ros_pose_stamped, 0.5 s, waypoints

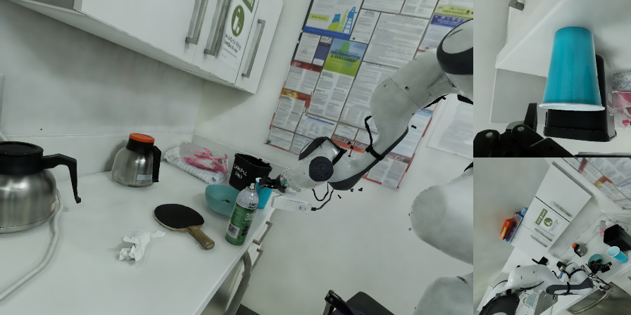R 586 -236 128, 70 -49 -53, 56 83 -3, 88. Camera 48 544 411, 69 -69 -22, -63 -72 29
pose: {position: {x: 0.5861, y: -0.2360, z: 0.1276}, orientation: {x: 0.247, y: 0.838, z: -0.154, w: 0.461}}
gripper: {position: 0.0879}

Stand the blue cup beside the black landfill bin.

pose: {position: {x: 0.5878, y: -0.2354, z: 0.1304}, orientation: {x: 0.267, y: 0.831, z: -0.150, w: 0.464}}
